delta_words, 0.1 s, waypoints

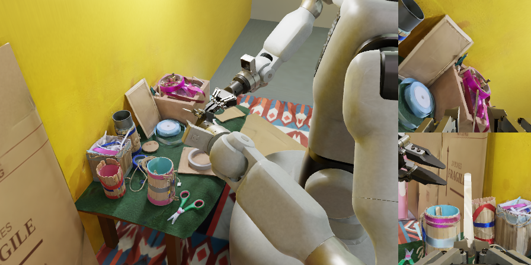R 19 622 891, -70 18 -70, -71 -1 71, 7. L -24 562 790, -32 29 90, 40 -82 40, 31. Camera 789, 0 62 79, 100 0 0

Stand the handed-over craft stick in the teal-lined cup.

R tipaway 0 close 7 L right 0 tipaway 0 close 1
